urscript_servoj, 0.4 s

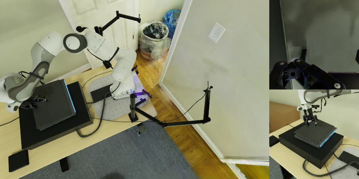R joints -45 -54 -118 -82 -46 93 -71, 645 -51 65, -23 -3 -97, -97 -3 24, 84. Camera 169 540 1018, -18 -40 -90, -91 41 0
servoj([-0.7898, -0.9444, -2.0636, -1.4269, -0.8027, 1.6234, -1.2426])
rq_move(0)

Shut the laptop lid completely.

servoj([-0.7655, -1.0077, -2.0768, -1.3665, -0.8349, 1.6466, -1.2902])
